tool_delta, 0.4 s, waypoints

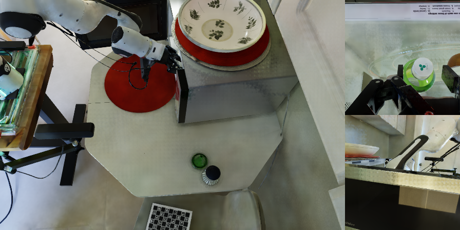R 61 899 748, 77 64 10, -13 0 99, 59. Camera 1018, 1 88 47, 100 -1 0

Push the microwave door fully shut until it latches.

R509504408486524483465
